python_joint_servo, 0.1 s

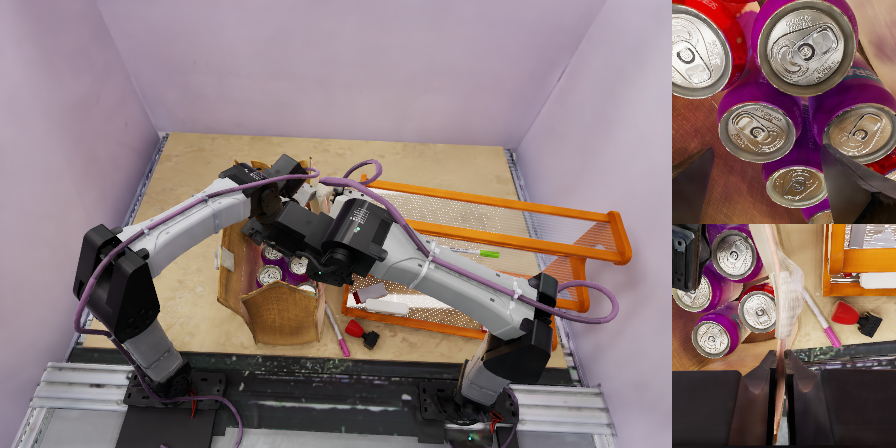R joints 68 98 107 -83 29 75, 177 -1 252, 53 4 -84, -15 -98 -15, 4. L joints -35 98 84 -61 -5 -6, 283 121 138, 24 -7 -97, -47 -88 -5, 75. Camera -127 -15 860, 55 0 -83, 4 -100 2
right.servo_j([1.191, 1.712, 1.868, -1.444, 0.509, 1.312])
right.gripper.move(0.004)
left.servo_j([-0.610, 1.711, 1.462, -1.065, -0.086, -0.108])
left.gripper.move(0.075)

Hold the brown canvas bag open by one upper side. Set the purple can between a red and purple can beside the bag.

right.servo_j([1.145, 1.568, 1.660, -1.313, 0.446, 1.258])
right.gripper.move(0.001)
left.servo_j([-0.589, 1.678, 1.424, -1.051, -0.064, -0.087])
left.gripper.move(0.074)
